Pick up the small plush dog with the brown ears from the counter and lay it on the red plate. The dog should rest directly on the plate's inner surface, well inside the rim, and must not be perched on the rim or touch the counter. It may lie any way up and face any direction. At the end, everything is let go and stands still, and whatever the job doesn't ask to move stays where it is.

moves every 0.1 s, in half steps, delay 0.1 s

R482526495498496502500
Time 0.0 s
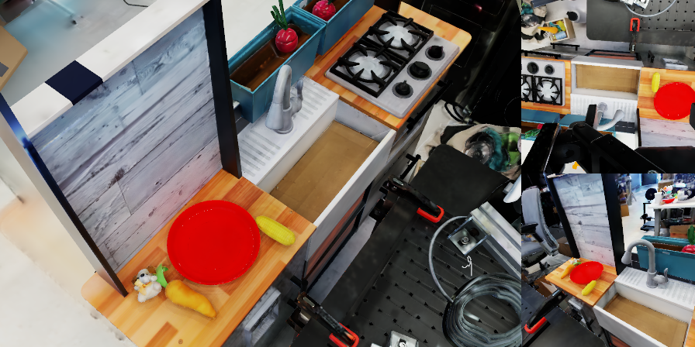C557 R555577363505599510444511418088e627512264

R464550492498492504500
R437582485496486506500
R421604482496482508500
R405624479495478510500
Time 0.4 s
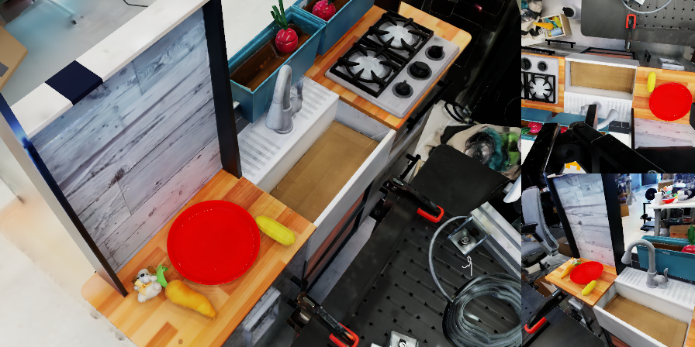C557 R548586361504600509448509415088e625511267

R397636475495476512500
R391646473495472512500
R389650473495472512500
R387652474495472512500
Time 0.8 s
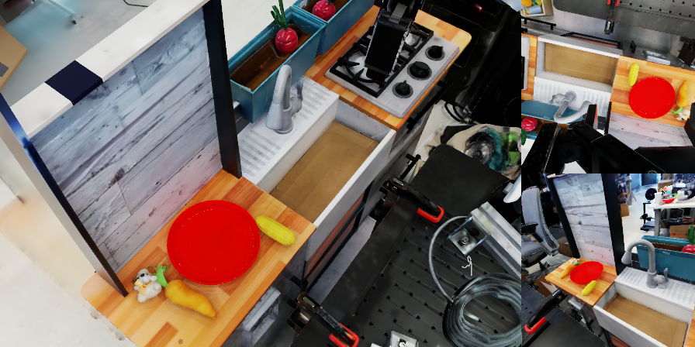C557 R533607357497600506459505409088e618508275

R387652474495472514500
R385652476495472514500
R385654476497472512500
R385654478497472512500
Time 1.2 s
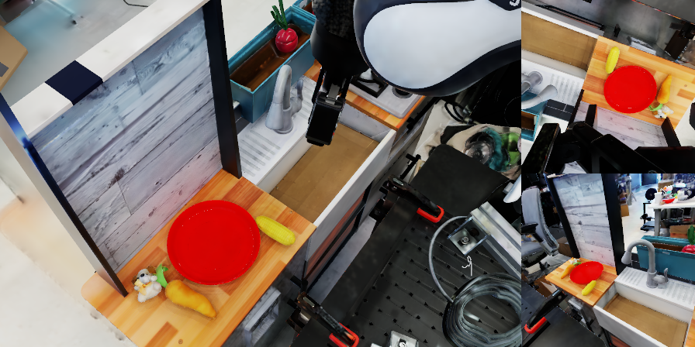C557 R516630352490599503472500404088e603507286

R383656478497472512500
R381656480499470514500
R375656486499470514500
R371658488501472514500
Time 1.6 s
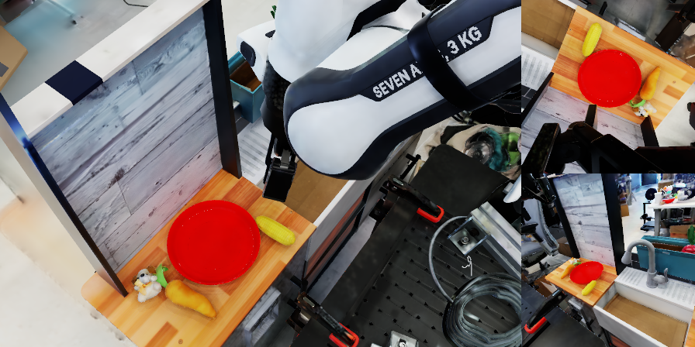C557 R501652346483599499486497401088e582512297

R369660490501472514500
R367662491501472514500
R367662493501472516500
R368662497501474516500
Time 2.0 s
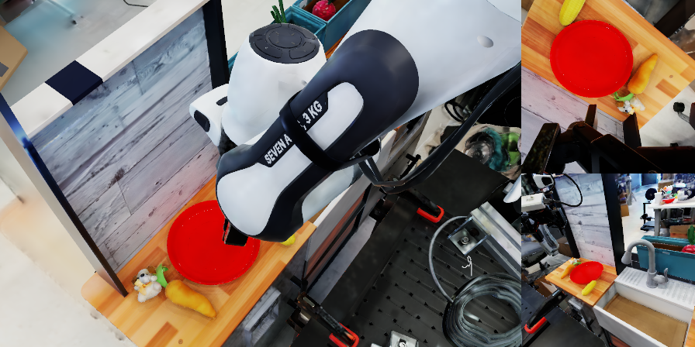C557 R484674341478598497502497400088e561525308

R368660499501476518500
R374650500501478518500
R382638502501480518500
R396616507501482516500
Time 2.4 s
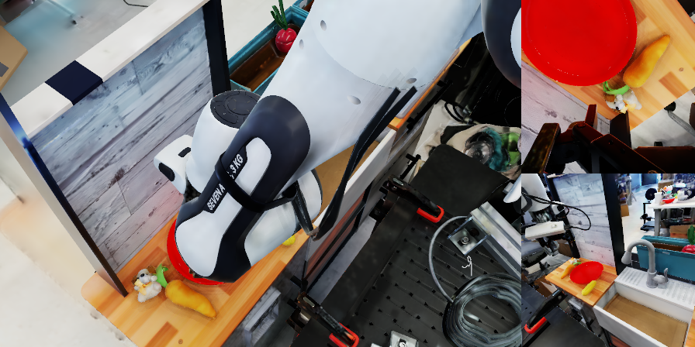C557 R469696338473596494514498401088e547544318

R406598511501484514500
R425574514503488512500
R437554513503490512500
R455532512502492510500
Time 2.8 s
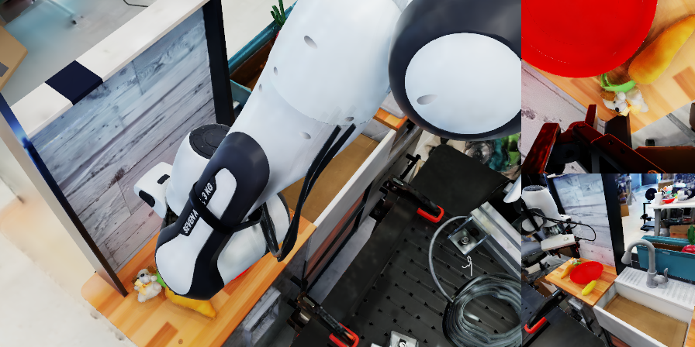C557 R459709338469595492520498402088e541558323

R468516510502494508500
R479506511502496506500
R485500511
R486500509
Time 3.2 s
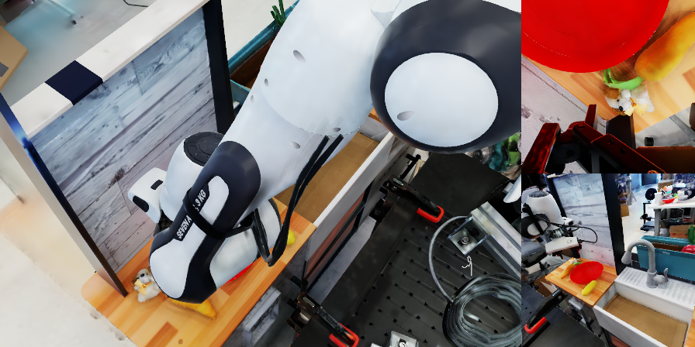C557 R457711338468594492521499402088e540562324

R488500507
R492502506
R494502504
R498502502
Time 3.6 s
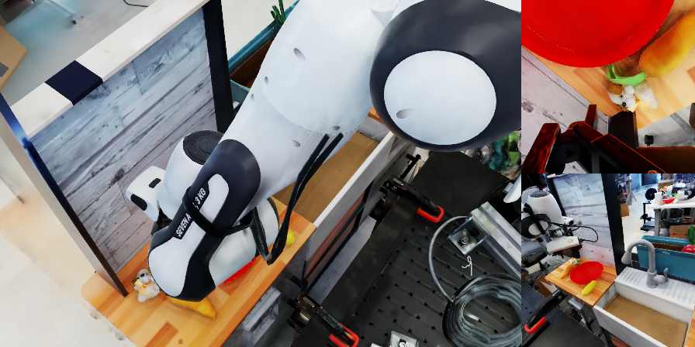C557 R456711339467594492522500403088e540563324

hold
hold
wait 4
R490516496502502502500
R480532495504504502500
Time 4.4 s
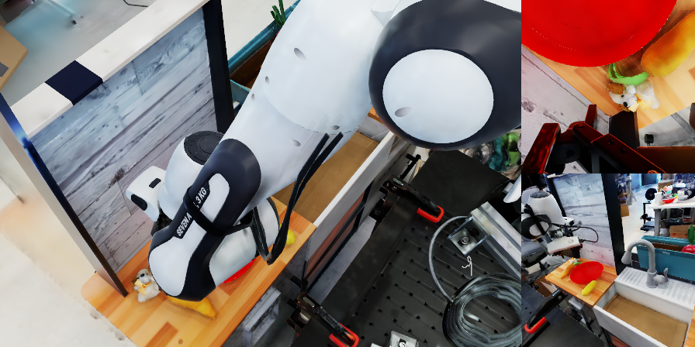C557 R455711339466594492522500403088e539564325

R467550490504506504500
R459564488506508504500
R460570492504508502500
R462572496504510502500
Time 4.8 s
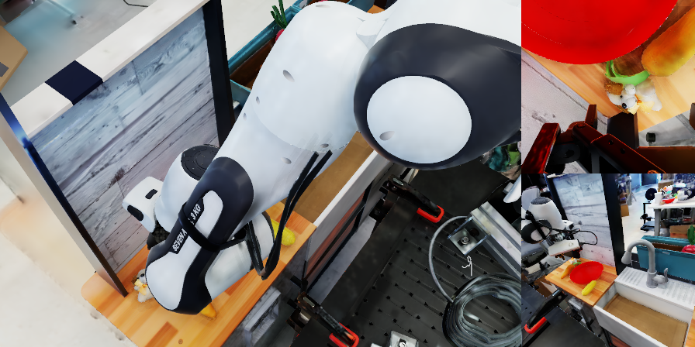C557 R451718337464593494522502402088e537570323

R468562502502510500500
R472556507500510498500
R478542509498508498500
R482534509498508498500
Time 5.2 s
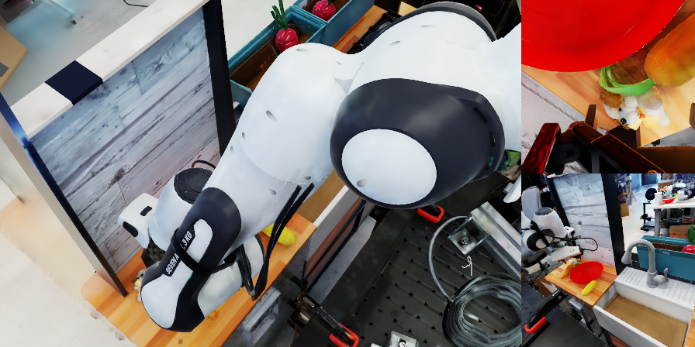C557 R448726336463593495520503402088e534579321

R490522506498506496500
R494514502498506496500
R496508500498504496460
R498504498498504494460
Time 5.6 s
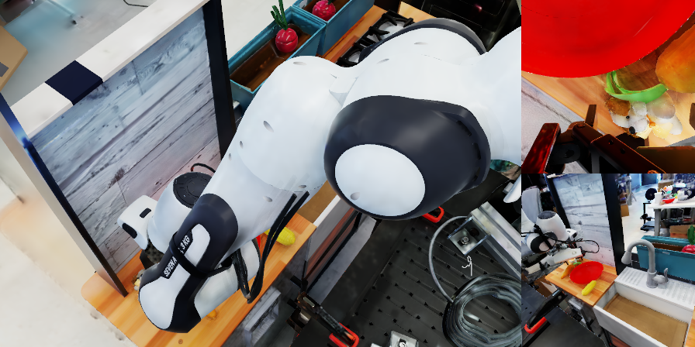C557 R446728337463593496519503402085e534582321

R500504498498504494460
R502504496498504494460
R502504496498502496460
R502502498498502496460
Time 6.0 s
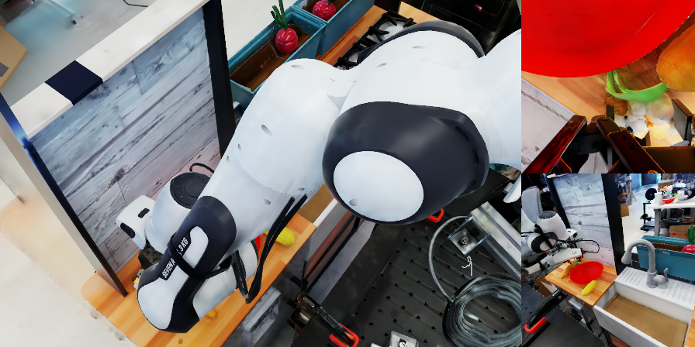C557 R446728337464593496518502402055e533583320

R502500500498502498460
R502500502498502498460
R502500500500500500460
hold
